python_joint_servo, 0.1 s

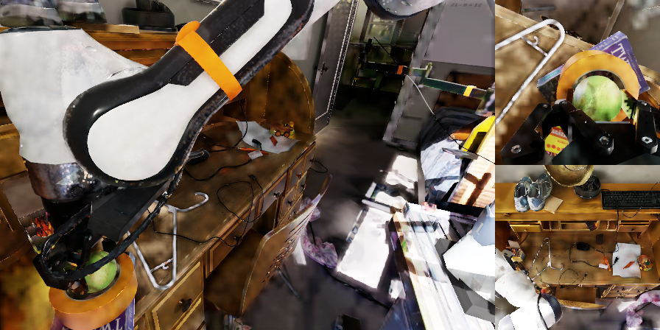R joints 3 48 24 -88 -22 134 26, 662 281 89, 4 3 -100, -15 99 3, 61. Camera 369 458 445, 25 -84 -48, -94 -32 7
arm.servo_j([0.050, 0.832, 0.421, -1.536, -0.379, 2.339, 0.446])
arm.gripper.move(0.061)

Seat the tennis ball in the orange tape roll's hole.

arm.servo_j([0.070, 0.837, 0.402, -1.527, -0.400, 2.353, 0.473])
arm.gripper.move(0.075)
